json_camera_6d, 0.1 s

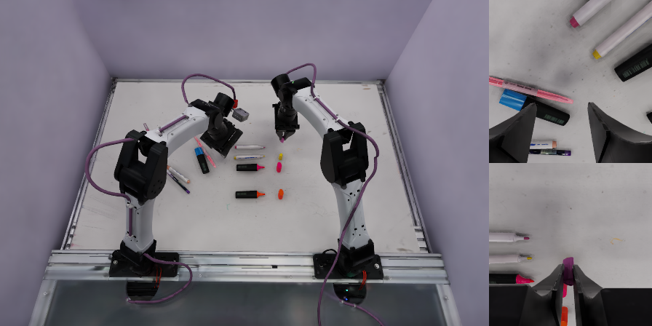R 134 -97 1048, -2 28 96, 100 0 2, 11. L -88 -48 1032, 16 24 96, 78 56 -27, 55. Camera 954, 0 -48 -88
{"right": {"position": [0.134, -0.097, 1.048], "rotation": [-0.005, -0.960, 0.281, 1.000, 0.001, 0.022], "gripper": 0.011}, "left": {"position": [-0.088, -0.048, 1.032], "rotation": [0.605, -0.790, 0.097, 0.780, 0.565, -0.269], "gripper": 0.055}}

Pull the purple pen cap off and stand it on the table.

{"right": {"position": [0.130, -0.077, 1.083], "rotation": [0.007, -0.958, 0.287, 1.000, 0.005, -0.008], "gripper": 0.000}, "left": {"position": [-0.110, -0.051, 1.024], "rotation": [0.358, -0.926, 0.123, 0.929, 0.339, -0.147], "gripper": 0.056}}
